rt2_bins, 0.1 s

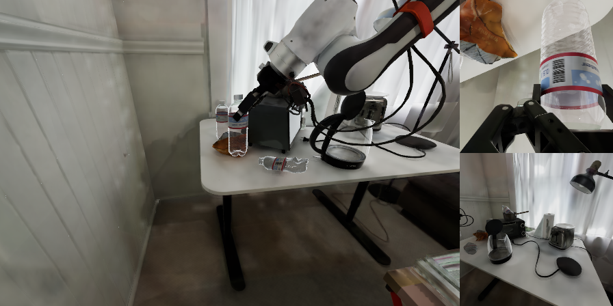R 460 548 221, 36 51 -78, -82 57 -1, 62. Camera -88 684 381, 87 -16 -46, -18 -98 0

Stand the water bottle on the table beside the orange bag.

0 127 129 117 128 128 129 189
